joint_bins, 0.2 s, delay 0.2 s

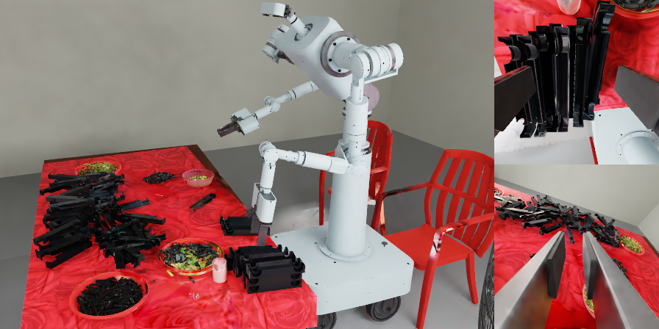R joints 84 -71 -79 -120 11 1 -7, 283 -418 336, 94 0 -35, 10 -95 29, 18. L joints -125 -104 107 -112 17 96 -2, 378 310 156, 14 -2 -99, -14 -99 0, 88. Camera 927 1671 964, -33 -88 -34, -94 35 0

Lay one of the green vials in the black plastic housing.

128 128 128 128 128 128 128 48 128 128 128 128 129 128 127 253
